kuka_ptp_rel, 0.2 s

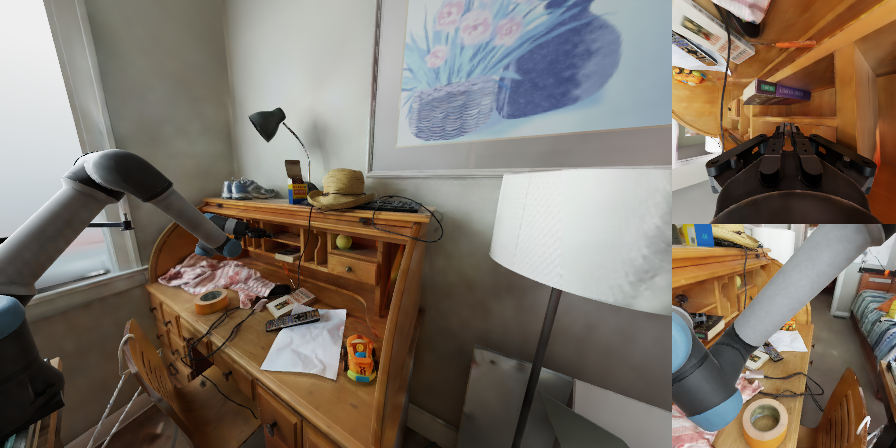R joints -174 -51 101 -202 -144 -156, 698 11 258, 60 -75 -29, 78 63 0, 9. Camera 93 -732 509, 84 50 -21, 51 -86 0

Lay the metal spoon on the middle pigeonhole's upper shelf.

PTP_REL {A1 0.04, A2 0.12, A3 -0.12, A4 -0.03, A5 -0.03, A6 0.01}
GRIP(24.0)
